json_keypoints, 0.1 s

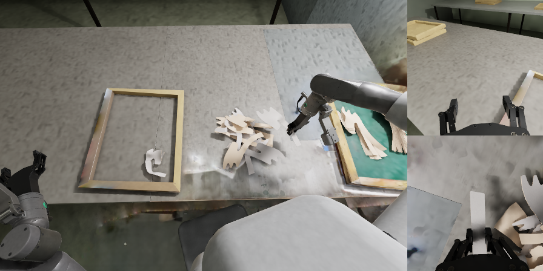R 369 -396 83, -6 6 -100, -15 99 7, 19. L 440 492 298, 90 36 -25, 37 -93 0, 72. Camera 131 74 791, 43 -14 -89, -31 -95 0
{"right": {"points": [376.0, -403.5, 202.6, 372.1, -415.1, 81.6, 366.2, -376.5, 84.4]}, "left": {"points": [331.5, 449.5, 327.4, 456.7, 449.1, 298.0, 422.8, 535.1, 297.9]}}

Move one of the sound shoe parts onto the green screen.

{"right": {"points": [398.3, -463.3, 199.2, 388.2, -468.6, 79.4, 388.5, -448.6, 80.1]}, "left": {"points": [331.4, 449.6, 327.5, 456.6, 449.0, 298.1, 422.8, 535.0, 297.9]}}
